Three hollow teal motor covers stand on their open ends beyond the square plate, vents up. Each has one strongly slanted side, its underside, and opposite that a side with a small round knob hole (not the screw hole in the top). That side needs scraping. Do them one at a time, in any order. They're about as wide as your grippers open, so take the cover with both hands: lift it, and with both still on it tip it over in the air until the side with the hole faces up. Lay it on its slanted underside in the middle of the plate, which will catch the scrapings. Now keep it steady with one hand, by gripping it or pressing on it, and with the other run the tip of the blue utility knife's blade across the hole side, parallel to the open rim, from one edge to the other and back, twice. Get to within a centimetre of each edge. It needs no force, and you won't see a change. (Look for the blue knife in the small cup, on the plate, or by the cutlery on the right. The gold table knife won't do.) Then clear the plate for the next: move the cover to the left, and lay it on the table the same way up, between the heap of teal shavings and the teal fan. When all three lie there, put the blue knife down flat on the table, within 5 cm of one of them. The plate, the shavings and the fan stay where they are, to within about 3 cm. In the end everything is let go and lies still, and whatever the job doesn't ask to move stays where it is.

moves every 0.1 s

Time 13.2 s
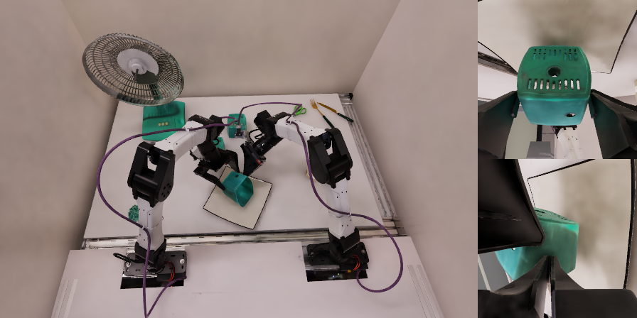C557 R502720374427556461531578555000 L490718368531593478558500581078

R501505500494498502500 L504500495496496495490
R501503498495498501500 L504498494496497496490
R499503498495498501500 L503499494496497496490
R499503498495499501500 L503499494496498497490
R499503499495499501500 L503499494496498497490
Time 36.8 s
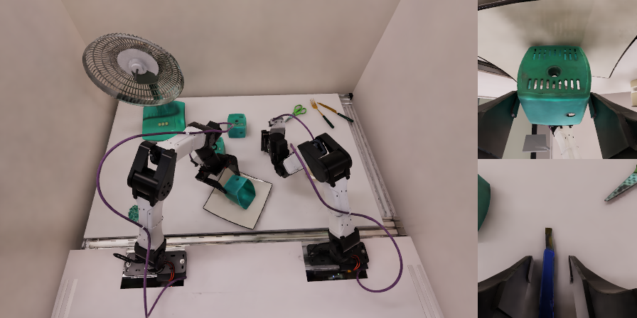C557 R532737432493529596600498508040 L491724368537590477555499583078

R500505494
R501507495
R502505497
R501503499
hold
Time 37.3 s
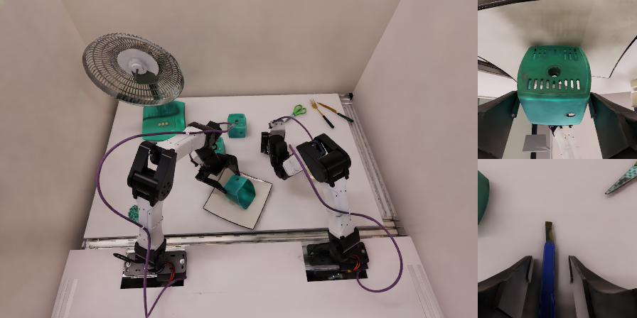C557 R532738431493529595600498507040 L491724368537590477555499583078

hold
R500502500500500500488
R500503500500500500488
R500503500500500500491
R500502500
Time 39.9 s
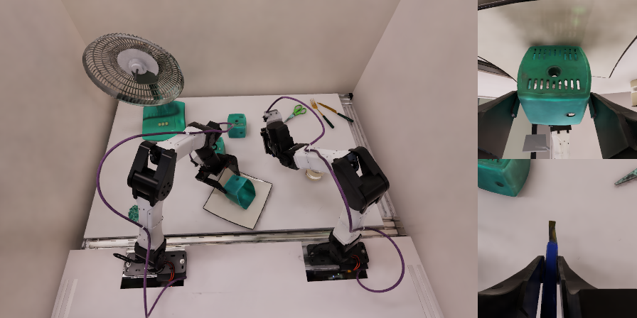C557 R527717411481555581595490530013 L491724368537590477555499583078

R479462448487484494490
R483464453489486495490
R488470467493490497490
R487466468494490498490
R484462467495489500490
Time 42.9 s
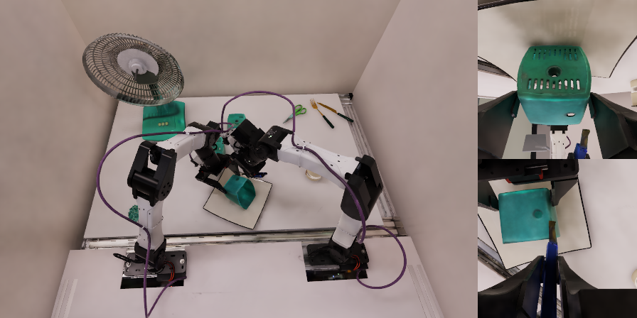C557 R506703367469591528563497578013 L491724368537590477555499583078

R496495500500497504490
R497496500500498503490
R498496499
R500497500
R501497500
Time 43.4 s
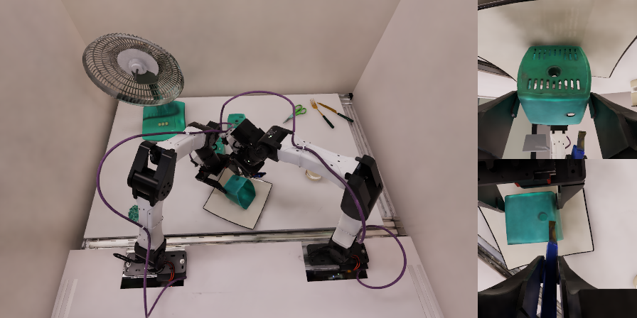C557 R504703367466590527561499579013 L491724368537590477555499583078

R501497500
R501497500
R501497500
R502497500
R502497501
R501497501
R501498500
hold
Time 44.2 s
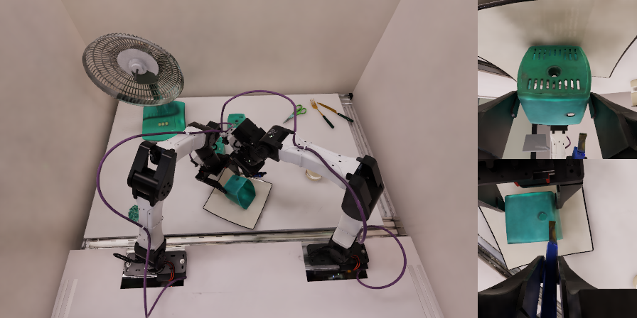C557 R505702367465590527561499579013 L491724368537590477555499583078

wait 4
R502502498
R504503497499500498490
R505504496
R504505497
R505507496498500498490
R505507496498500497490
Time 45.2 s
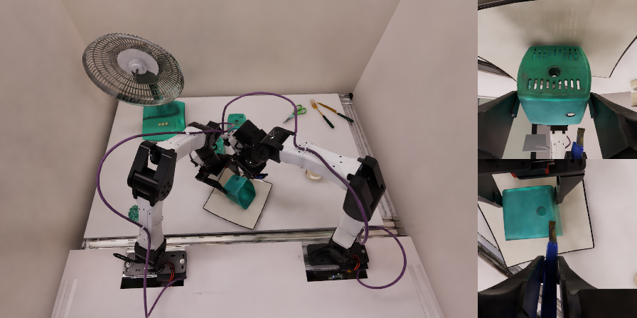C557 R506704366466590526561499579013 L491724368537590477555499583078

R504507497
R504508496498500497490
R505509496498500497490
R505508496498500497490
R504507497498500498490
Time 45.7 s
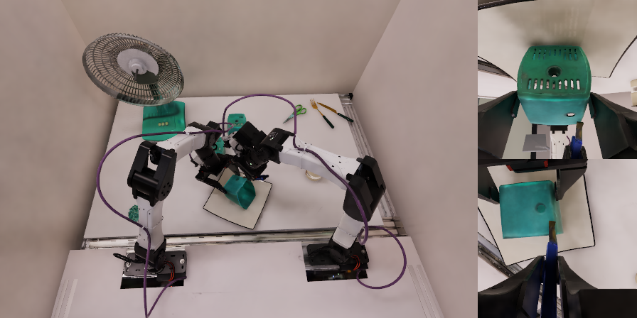C557 R507705365468591525561499579013 L491724368537590477555499583078

R503505497
R502504498
R500500500500500500490
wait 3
R497501493499498499490
R493501486499495499490
R490501481499494499490
R487501477499492499490
R486501475499491499490
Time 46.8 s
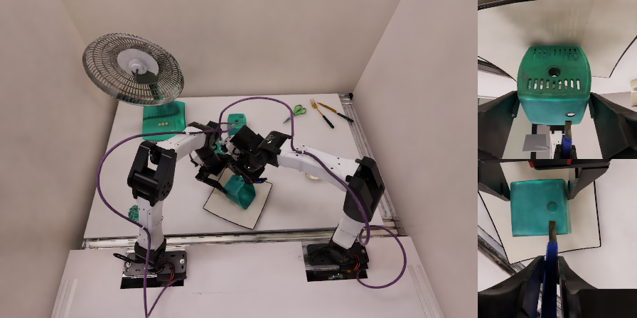C557 R505705361467591524557499582013 L491724368537590477555499583078

R487501476499492499490
R489502476499492498490
R490502475499492498490
R491502477499493498490
R493502478499493498490
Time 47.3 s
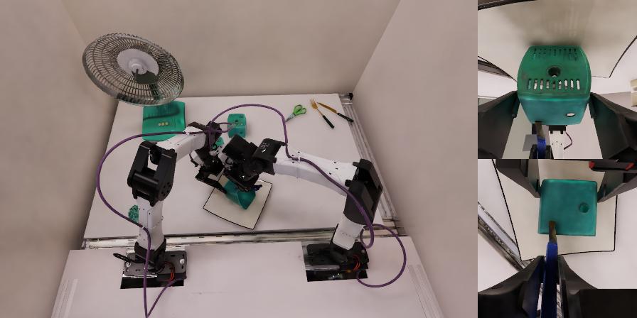C557 R500705354465591521549499587013 L491724368537590477555499583078

R497502485499495498490
R500502490499497498490
R506502501499501498490
R510502509499504498490
R514502515499506498490
R516502519499507498490
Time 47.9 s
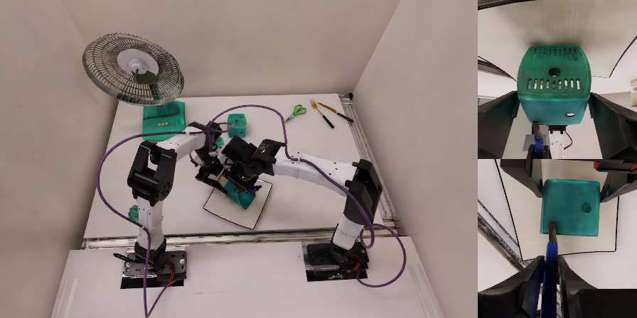C557 R500705355465591521550499587013 L491724368537590477555499583078

R518502520499508498490
R517502519499508498490
R518502517499507498490
R518502517498507498490
R518502515498507498490
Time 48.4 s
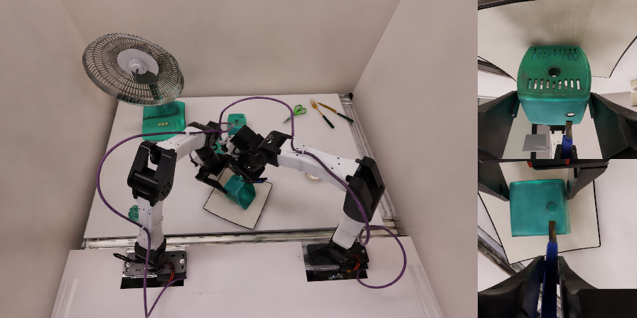C557 R506706363468591524559499581013 L491724368537590477555499583078

R517502512498506498490
R511502507498504498490
R507502501
R499502492499498498490
R493502485499495498490
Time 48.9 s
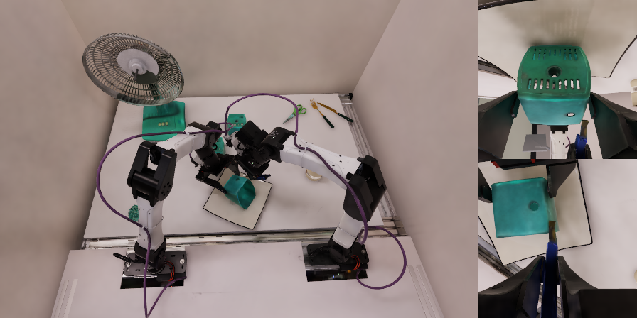C557 R509706366469592525562499578013 L491724368537590477555499583078

R489501479499493499490
R485501475499491499490
R484502472498490499490
R483503469497490499490
R486503471498491499490
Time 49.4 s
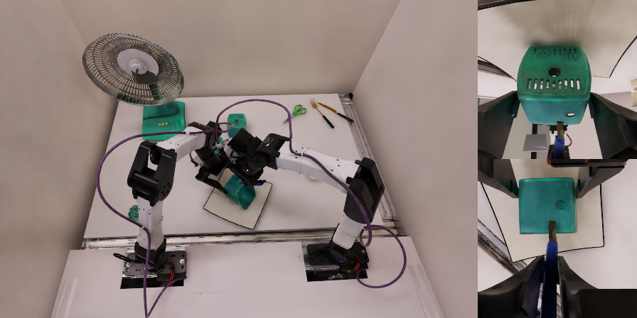C557 R503705359467591523555498584013 L491724368537590477555499583078

R488503473498491498490
R490503475498492498490
R492503476498493498490
R496503483498495498490
R499503488498497498490
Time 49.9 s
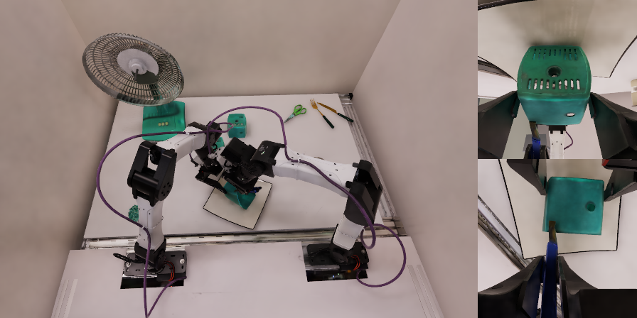C557 R500705352465592520548499588013 L491724368537590477555499583078

R505503499498500498490
R509503507498503498490
R513503513498505498490
R515503517498507498490
R516503519499507498490
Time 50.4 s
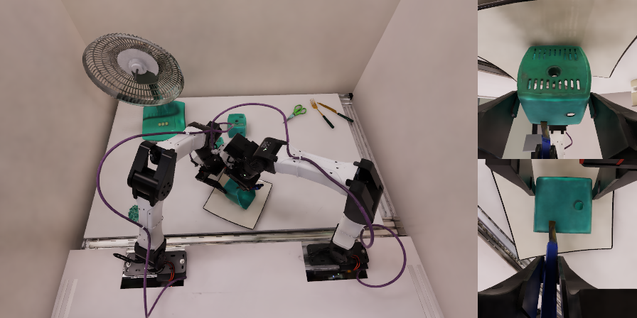C557 R502705356466592521552499586013 L491724368537590477555499583078

R515503516499507498490
R512503510499505498490
R512503509498504498490
R511503508498504498490
R512503508498504498490
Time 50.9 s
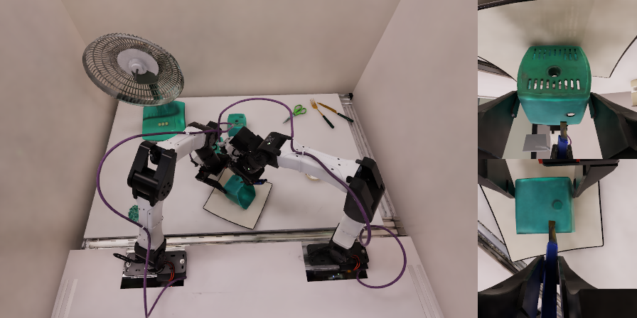C557 R505705361467592523557500582013 L491724368537590477555499583078

R511503506499503497490
R510503505499503497490
R510503504499503497490
R511503506499503497490
R511503506499503497490
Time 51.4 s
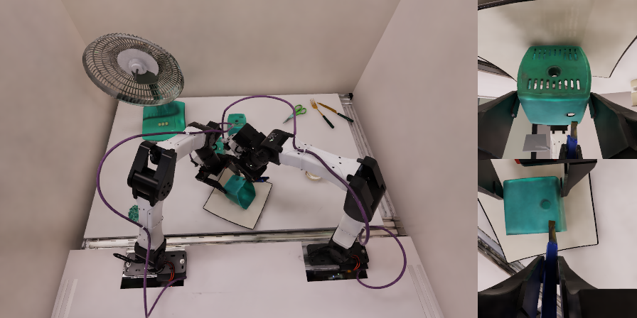C557 R507705364468592524560500580013 L491724368537590477555499583078

R509503504499502497490
R507503501499501497490
R505503499
R505503499
R505503499
R505503499
R505503499
R505503499
R505503499
R505502499
R505502499
R504502499
R504502500
R504502500
R503502500
R503502501
R503502500
R503501500
R502501500
R502501501
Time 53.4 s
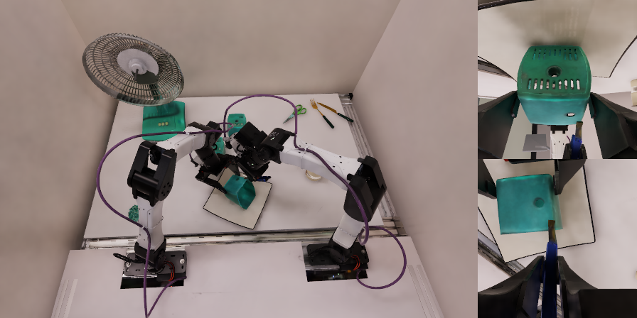C557 R509705364470592524561499579013 L491724368537590477555499583078

hold
hold
R497501501
R496501501
R490499501500499504490
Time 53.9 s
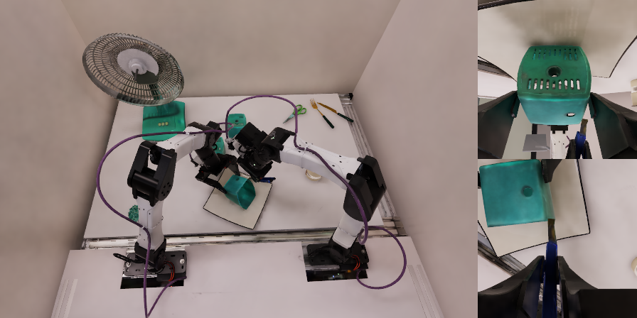C557 R513707364476594524562496578013 L491724368537590477555499583078

R487498500500499506490
R487497501500499506490
R487496501501499506490
R488496502501499506490
R486487505501499506490
R485479508501500506490
R486482507500500504490
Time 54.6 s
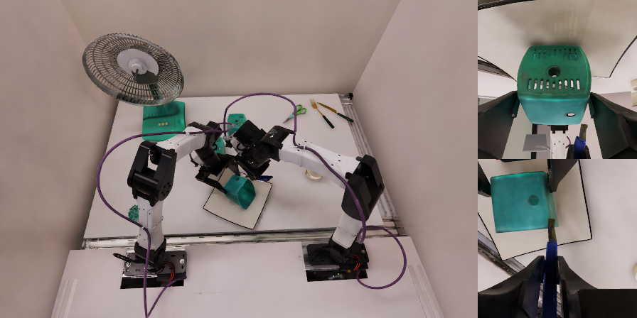C557 R508704366470592524561499579013 L491724368537590477555499583078

R491490504
R498502498498500497490
R502506497497500496490
R503503497498500497490
R503498497
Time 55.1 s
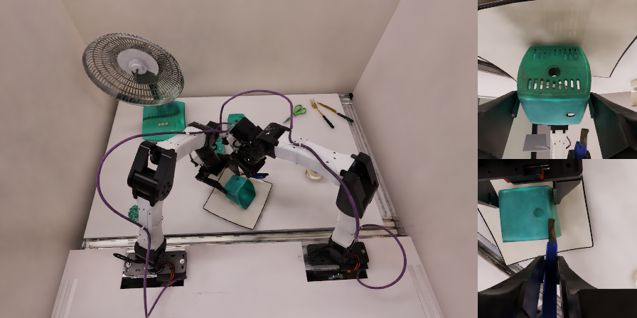C557 R506704367470593523561500579013 L491724368537590477555499583078

R504496497
R504496497
R504496497
R504496498
R503496498
R502496499
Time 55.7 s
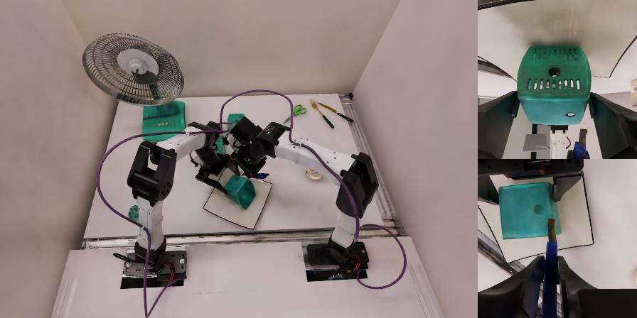C557 R507704367471593522561500579013 L491724368537590477555499583078

R501497499
R500497499
R500498500
R500498500
R500498501
R500498501
R500498501
hold
hold
R500498501
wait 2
R500501498
R500504496502499501490
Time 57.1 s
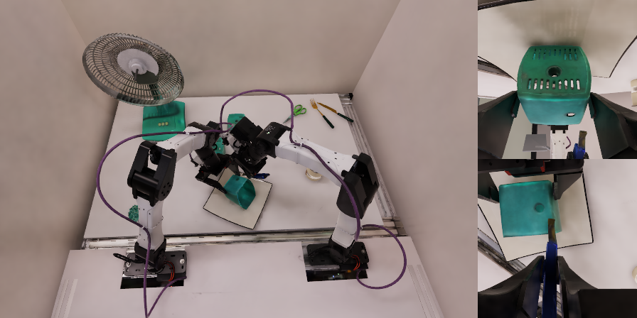C557 R507703366471593523561500579013 L491724368537590477555499583077

R500504496
R501508496
R504513497498500498490
R506518497497501496490
R507520496497500495490
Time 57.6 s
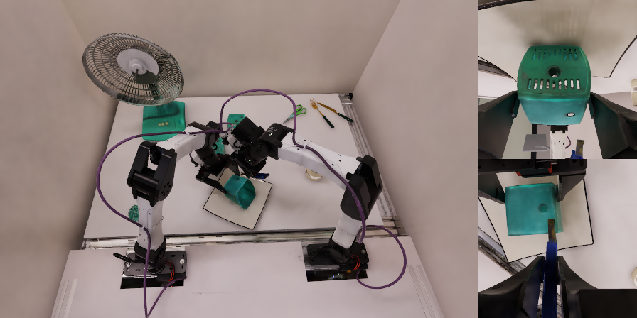C557 R506701366468592525560499580013 L491724368537590477555499583077

R508522495496500495490
R509523494496500495490
R500500500500500500490
R500500500
hold
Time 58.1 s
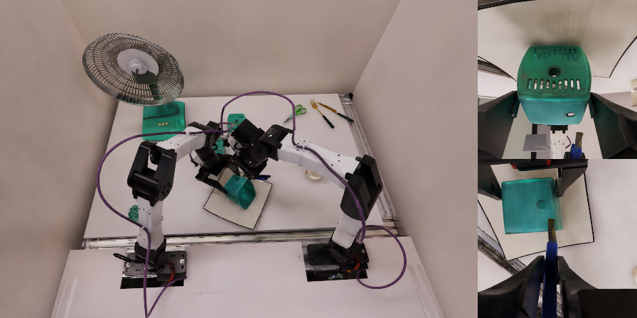C557 R507703365470592524560499580013 L491724368537590477555499583077

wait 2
R499503501
R500505500499500499490
R500507500
R501509499498500498490
R502511499498500497490
R502513499497500497490
R503515498497500497490
R503517498497500496490
R504518498496500496490
R505521497496500495490
R505522497495500495490
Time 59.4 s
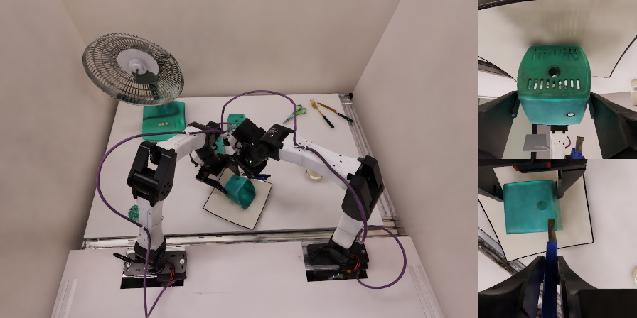C557 R507702365469592525560499580013 L491724368537590477555499583077

R505522497495500495490
R505521497496500495490
R505521497496500495490
R505520497496500495490
R505519497496500495490
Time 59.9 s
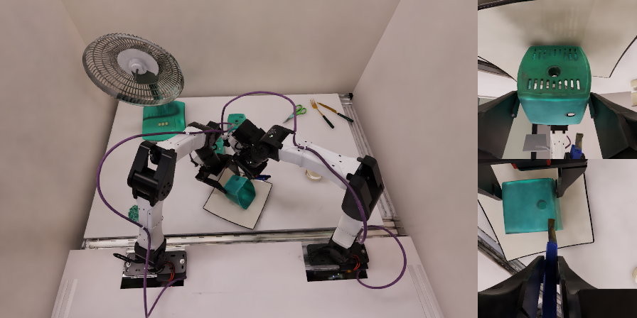C557 R507703365469592524560499580013 L491724368537590477555499583077

R504519498496500496490
R504518498496500496490
R503514499497500497490
R500500500500500500490
R500500500
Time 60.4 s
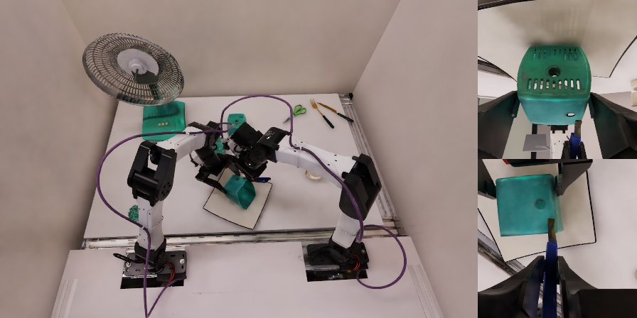C557 R508707364472593522560499580013 L491724368537590477555499583077

hold
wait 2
R502499499
R502499499
R499499493499498499490
R496499487499496498490
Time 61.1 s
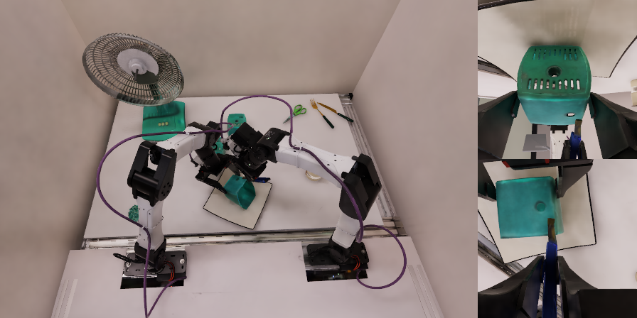C557 R507707365471593523560499580013 L491724368537590477555499583077

R492499481499494498490
R488499476498492499490
R488499475498492499490
R490499477498493499490
R492499480498494499490
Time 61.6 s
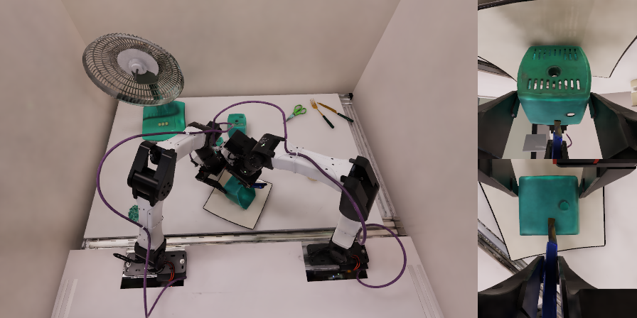C557 R503707359471593522553497584013 L491724368537590477555499583077

R494499483498495499490
R495499485498496499490
R496499486498496499490
R496499486498496500490
R496499487497496500490
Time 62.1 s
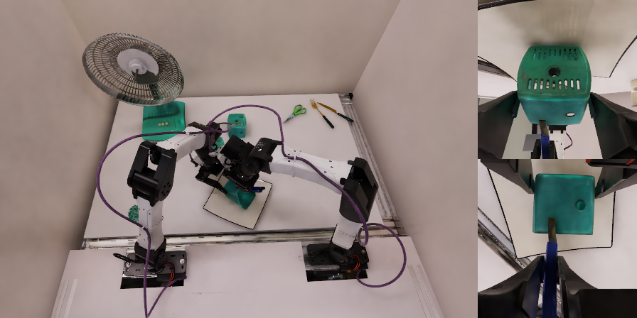C557 R501707355470593520550497587013 L491724368537590477555499583077

R497499487497496500490
R498499489498497500490
R498499490498497500490
R499499492498498500490
R499498492
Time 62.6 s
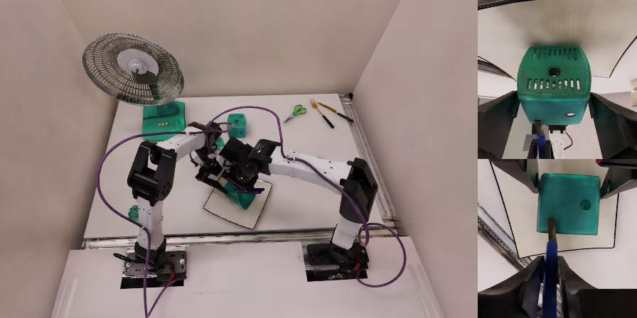C557 R501707354470593520548497587013 L491724368537590477555499583077

R499498493
R500499493
R500499493
R500499495
R501499496
R501499497
R501498497
R501499497
R501498497
R501499497
R501499497
R501499497
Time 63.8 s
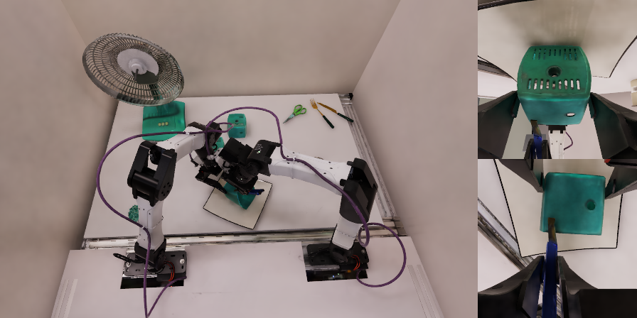C557 R500707353470594518547498588013 L491724368537590477555499583077

R501499498
hold
R501498501
R501498501
R501498502
R501498502
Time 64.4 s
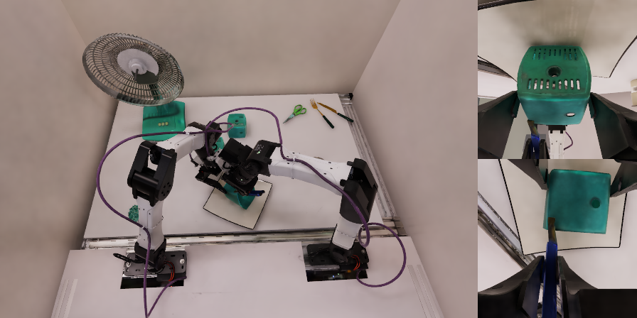C557 R501707351470594517547499588013 L491724368537590477555499583077

R501499502
R500499502
R500499502
R503499508501503500490
R507499514501504500490
R510499519501506500490
R513499524501508500490
R515499527502509499490
R514499527503509499490
R511499524503508499490
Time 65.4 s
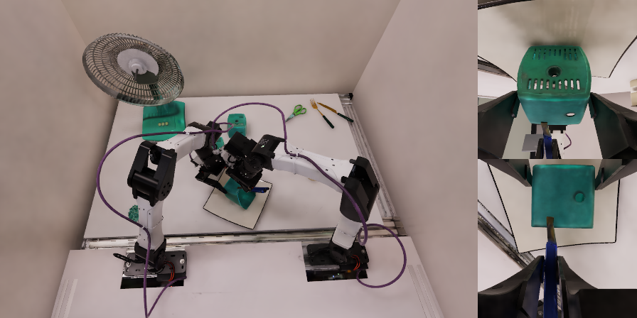C557 R504707355471594515552502585013 L491724368537590477555499584077

R510499522504507499490
R509499522504506499490
R509499523504506499490
R509499522504506499490
R508499522505506499490
